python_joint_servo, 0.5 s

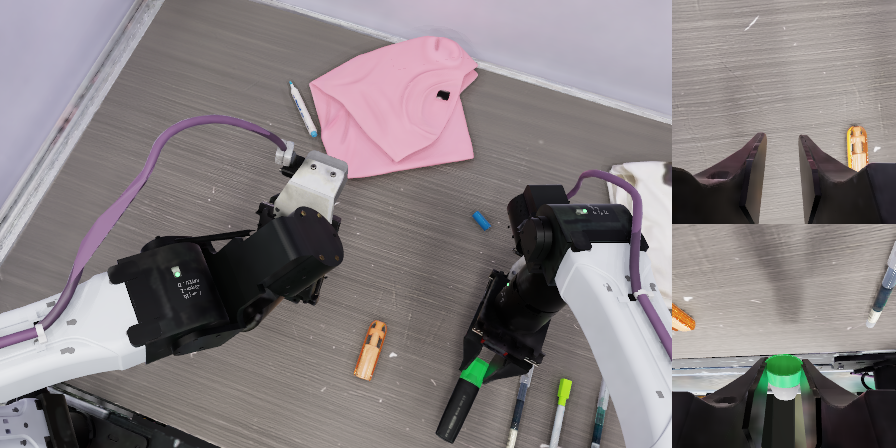R joints 20 117 92 -81 -10 29, 261 -160 76, -31 7 -95, -18 -98 -1, 25. L joints -44 87 67 -32 -24 -33, 305 77 144, 68 -11 -73, -8 -99 7, 25. Camera 148 -16 740, 32 12 -94, 34 -94 -1
right.servo_j([0.349, 2.050, 1.611, -1.408, -0.167, 0.511])
right.gripper.move(0.025)
left.servo_j([-0.772, 1.511, 1.162, -0.563, -0.412, -0.575])
left.gripper.move(0.025)

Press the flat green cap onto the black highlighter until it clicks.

right.servo_j([0.312, 2.139, 1.622, -1.322, -0.066, 0.306])
right.gripper.move(0.000)
left.servo_j([-0.613, 1.712, 1.342, -0.583, -0.435, -0.630])
